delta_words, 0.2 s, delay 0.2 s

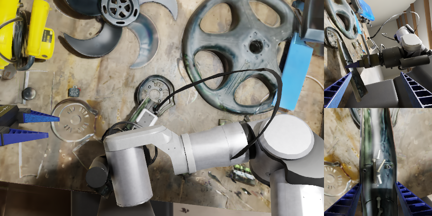R 26 781 -74, 6 99 11, 83 1 -56, 68. L -145 636 -21, 100 -1 -1, -1 -96 -29, 103. Camera 861, 16 99 3, 99 -16 0

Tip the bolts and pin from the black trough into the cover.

R right 5 up 10 away 8 tipnear 7 cw 1 tipleft 5 close 41 L right 0 tipaway 0 open 1
